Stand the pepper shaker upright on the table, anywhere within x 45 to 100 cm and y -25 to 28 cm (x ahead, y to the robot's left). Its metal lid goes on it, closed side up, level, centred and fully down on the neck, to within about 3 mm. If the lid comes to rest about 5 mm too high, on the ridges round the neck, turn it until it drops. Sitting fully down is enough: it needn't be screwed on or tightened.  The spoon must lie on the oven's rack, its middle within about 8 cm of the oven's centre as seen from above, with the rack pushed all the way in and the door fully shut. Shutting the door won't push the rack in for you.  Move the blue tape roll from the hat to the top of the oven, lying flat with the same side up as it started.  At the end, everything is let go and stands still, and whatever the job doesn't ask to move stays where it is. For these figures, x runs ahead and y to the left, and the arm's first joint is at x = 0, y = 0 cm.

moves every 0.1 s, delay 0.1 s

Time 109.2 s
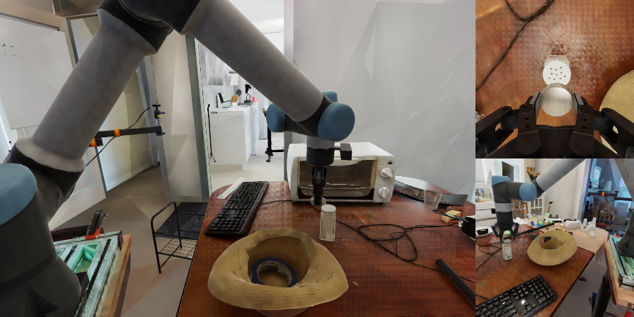C516 R555583414500600500466500406041

R515499495
R514500495
R513500495
R513500496
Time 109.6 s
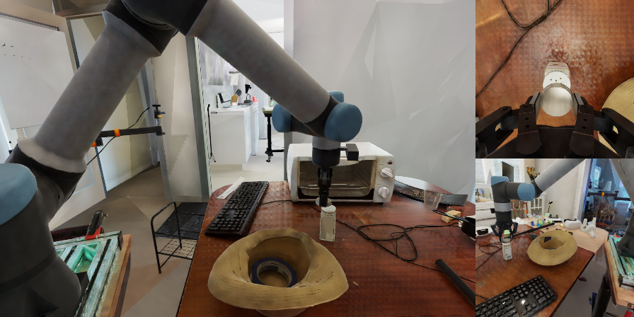C516 R559583413500600500466500406041

R512501496
R510500497
R507502498
R505503498
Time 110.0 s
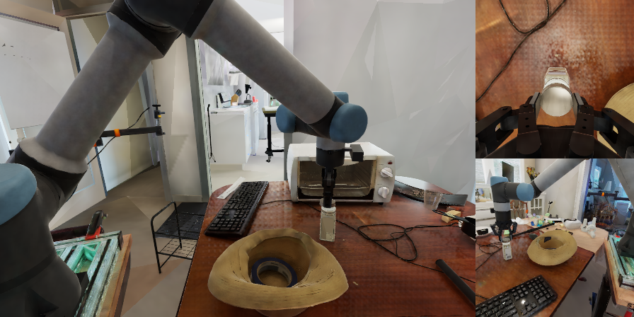C516 R562583412500600500466500406041

R504505499
R503505499
R503505500
R502504500
